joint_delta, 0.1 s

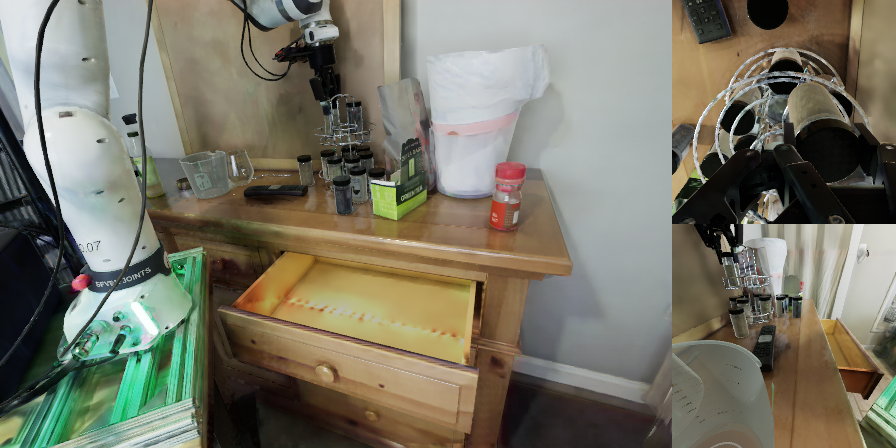R joints 21 14 16 -100 -10 112 88, 518 356 220, 6 -7 -100, 72 70 0, 45. Camera 219 -596 352, 25 86 -45, 94 -32 -10

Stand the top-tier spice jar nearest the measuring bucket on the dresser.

R499489501497503494496460
